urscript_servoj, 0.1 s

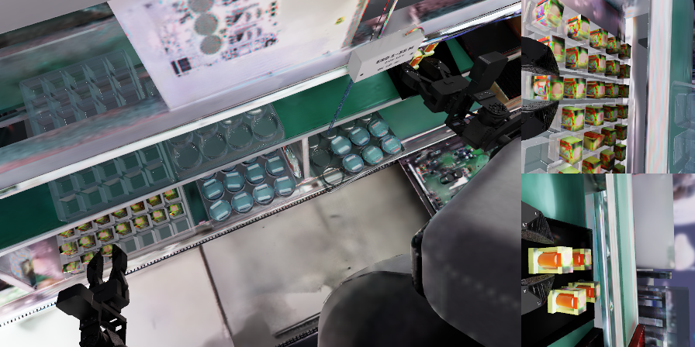R joints 23 -26 -18 -132 -37 35 -11, 482 -381 205, 94 -8 -34, -8 -100 0, 40. L joints 35 22 34 -106 27 20 -22, 353 523 50, 86 2 -51, 3 -100 1, 31. Camera 163 171 852, 28 -11 -95, -38 -93 0
servoj([0.4079, -0.4591, -0.3198, -2.3059, -0.6497, 0.6151, -0.1913]) # right
rq_move(144) # right
servoj([0.6157, 0.3915, 0.5968, -1.8420, 0.4693, 0.3407, -0.3913]) # left
rq_move(170) # left

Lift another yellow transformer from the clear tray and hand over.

servoj([0.4233, -0.4560, -0.3297, -2.3223, -0.6523, 0.6168, -0.1922]) # right
rq_move(143) # right
servoj([0.6382, 0.3960, 0.6270, -1.8977, 0.4890, 0.3787, -0.3871]) # left
rq_move(205) # left
